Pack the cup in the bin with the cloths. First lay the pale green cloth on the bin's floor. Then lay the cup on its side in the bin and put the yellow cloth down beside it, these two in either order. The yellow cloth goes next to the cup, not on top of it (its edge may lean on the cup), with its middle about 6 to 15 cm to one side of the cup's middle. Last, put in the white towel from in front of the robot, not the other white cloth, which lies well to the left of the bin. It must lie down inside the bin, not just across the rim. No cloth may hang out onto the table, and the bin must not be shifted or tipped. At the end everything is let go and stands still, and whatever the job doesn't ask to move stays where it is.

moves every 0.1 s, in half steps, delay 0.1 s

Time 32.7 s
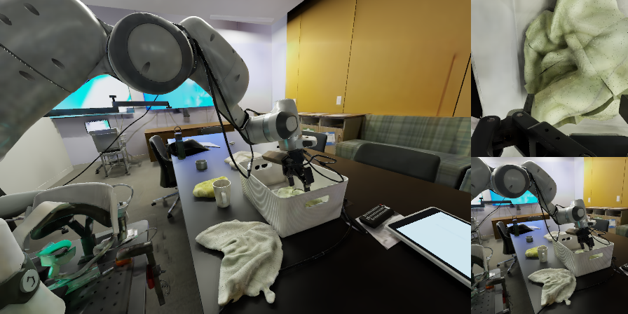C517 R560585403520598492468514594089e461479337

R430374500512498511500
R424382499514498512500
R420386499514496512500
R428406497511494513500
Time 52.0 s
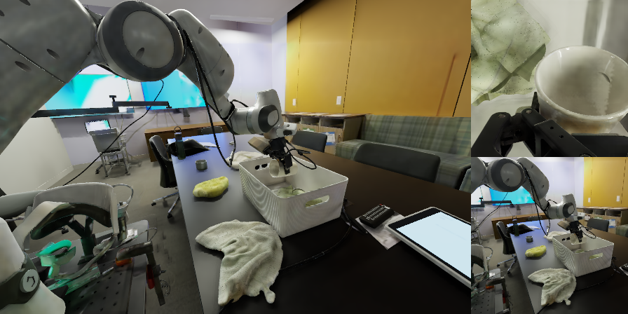C517 R550578431524596516467492594077e456475341

R502592510
R503578511
R506578510
R510574507498502495490
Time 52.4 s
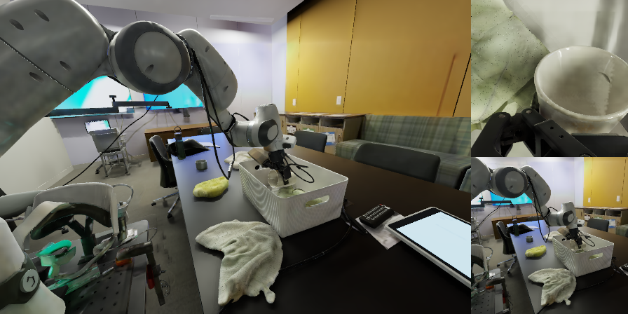C517 R549590430523596517467492594077e458481343

R512568508498502495490
R512552508498502495490
R514538498499502493490
R518526491497502492490
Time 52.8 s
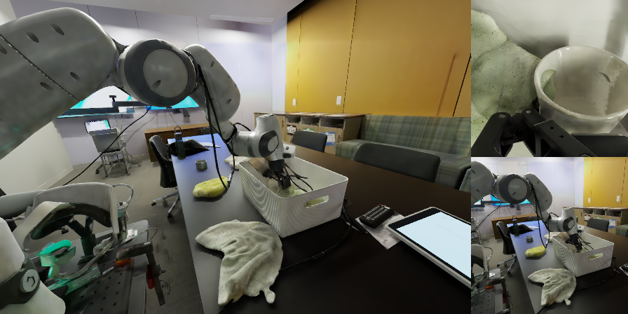C517 R549598430523596517468491594077e459485344

R517522484496500494490
R514516487496500494490
R511514488
R509512487
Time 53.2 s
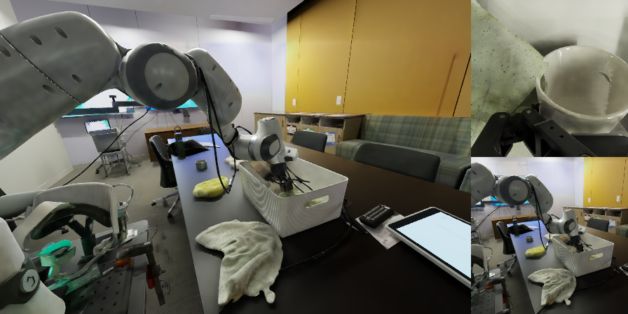C517 R551601428524596517468491594077e460487344

R507514481
R506514479
R507514477
R504512479
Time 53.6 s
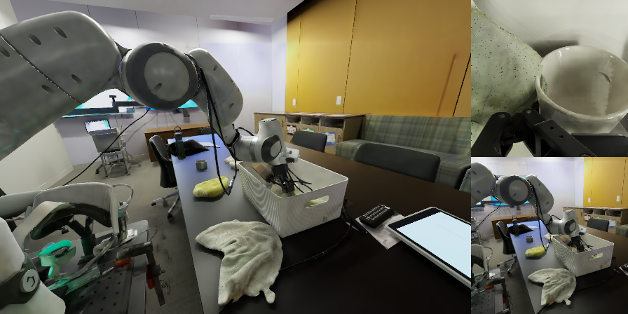C517 R552602426525595517469491595077e460487343

R499512484
R497512487
R495512488495496497490
R494512490495496497490
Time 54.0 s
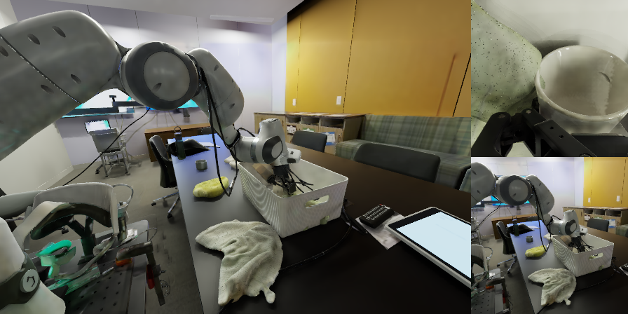C517 R553602425526595517469491595077e461487342

R494512490
R495512488
R493512487
R493512487
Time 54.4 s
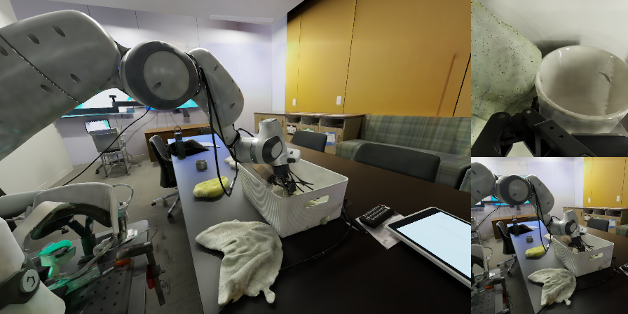C517 R553601425527595518468491594077e461487342

R493512487
R493512487
R493512487
R492514489
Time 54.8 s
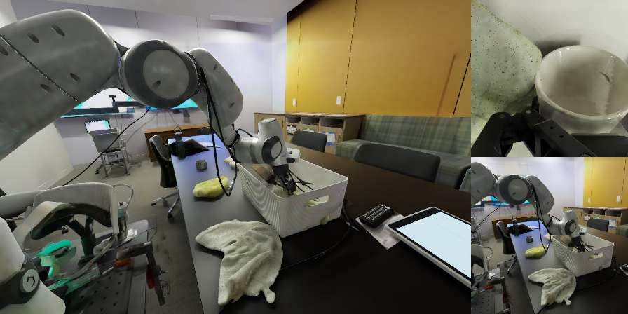C517 R553601425527595517467492594077e460487343

R494514490
R494514490
R494514490
R494514490
R494514490498502504514
R494514490498502504512
R494514490498502504512
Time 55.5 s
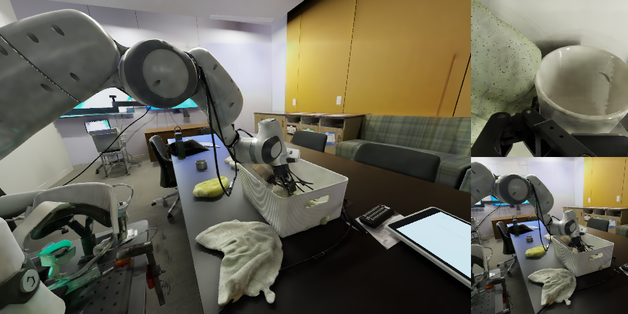C517 R553602425527595517467493594080e460486343

R496506498498502504507
R503488517
R507480522
R505482521
